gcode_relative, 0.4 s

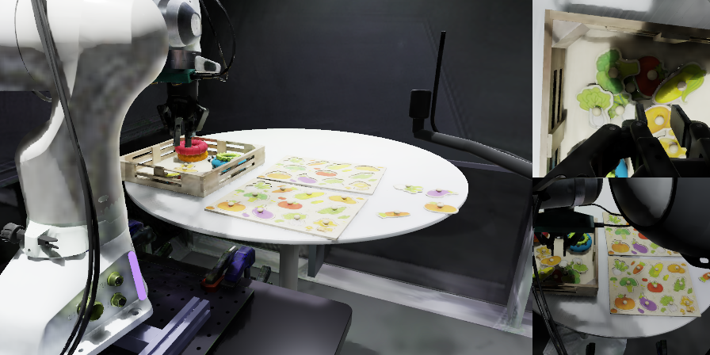R 522 206 99, -13 0 -99, -4 100 1, 29. Camera -346 -408 371, 86 38 -33, 40 -92 0

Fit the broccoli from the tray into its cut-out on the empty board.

G91 G1 X-8.9 Y-12.8 Z-13.6 A1.1 B-2.4 C-6.8 S29.3
